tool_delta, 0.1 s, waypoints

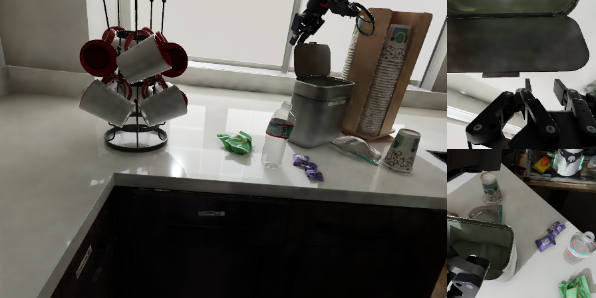R 262 55 1075, -26 91 32, -77 0 -64, 40. Camera 385, 4 41 91, 99 -11 0

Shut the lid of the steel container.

R498498517499503498499
